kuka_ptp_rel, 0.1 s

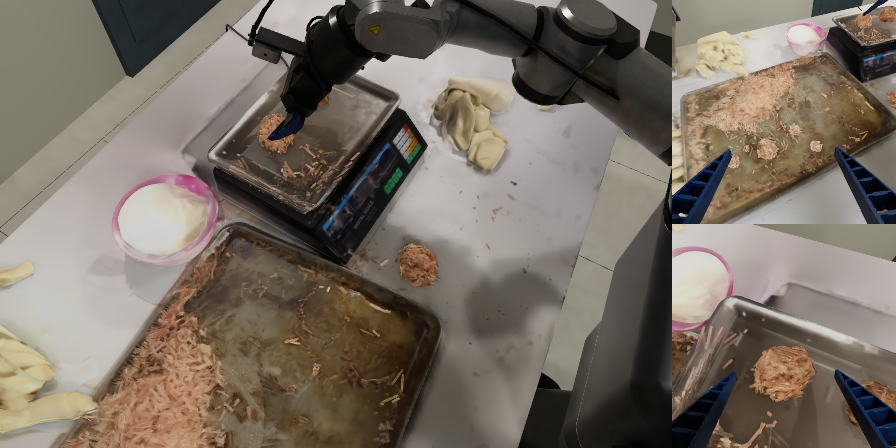R joints -99 -43 65 -47 96 -65 98, 651 -134 163, 54 20 -82, 35 -94 0, 98. L joints 44 59 90 -122 -56 -81 -68, 243 414 269, 75 -31 -58, -37 -93 1, 101. Camera 288 341 770, 24 -46 -86, -87 -48 2

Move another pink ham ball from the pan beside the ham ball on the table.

R: PTP_REL {A1 0.56, A2 0.14, A3 0.18, A4 -0.13, A5 0.16, A6 0.60, A7 0.08}
R: GRIP(98.1)
